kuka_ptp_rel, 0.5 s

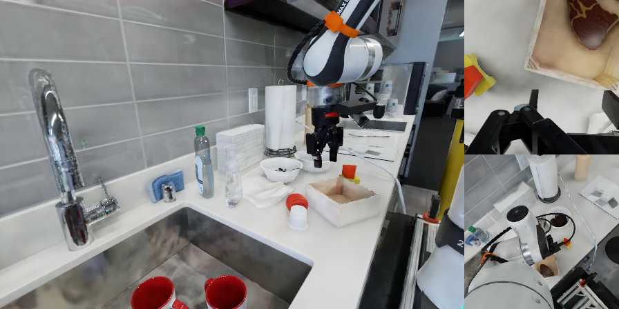R joints -18 -12 -12 -157 -8 140 -11, 314 -182 112, -11 1 -99, 24 97 -1, 66. Camera 97 456 353, 65 -70 -31, -74 -67 -4

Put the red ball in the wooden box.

PTP_REL {A1 3.24, A2 2.21, A3 6.83, A4 0.99, A5 3.98, A6 -2.13, A7 23.03}
GRIP(66.0)
